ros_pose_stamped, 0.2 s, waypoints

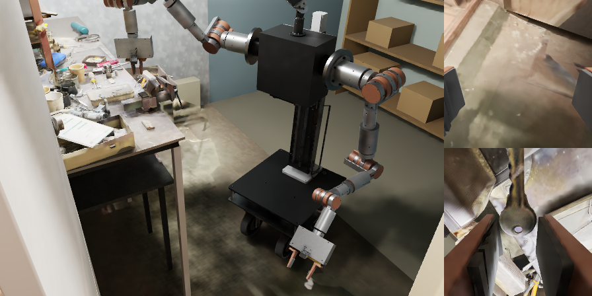R 637 -415 149, -1 1 -100, 66 -75 -1, 22. L 657 459 -386, 73 1 -68, 1 -100 0, 72. Base. Head -40 35. Camera 1555 875 788, -62 -55 -56, -66 75 0
right_pose: {position: {x: 0.6372, y: -0.4147, z: 0.1494}, orientation: {x: -0.935, y: -0.355, z: 0.001, w: 0.007}}
right_gripper: {position: 0.0221}
left_pose: {position: {x: 0.6570, y: 0.4595, z: -0.3856}, orientation: {x: -0.916, y: -0.006, z: -0.401, w: 0.002}}
left_gripper: {position: 0.0718}
base: {forward: 0.0000, left: 0.0000, turn_left: 0.000}
head: {pan: -0.700, tilt: 0.619}

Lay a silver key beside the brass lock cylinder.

right_pose: {position: {x: 0.6518, y: -0.3654, z: 0.1513}, orientation: {x: -0.917, y: -0.399, z: -0.011, w: 0.010}}
right_gripper: {position: 0.0148}
left_pose: {position: {x: 0.6568, y: 0.4600, z: -0.3860}, orientation: {x: -0.917, y: -0.006, z: -0.399, w: 0.003}}
head: {pan: -0.699, tilt: 0.617}
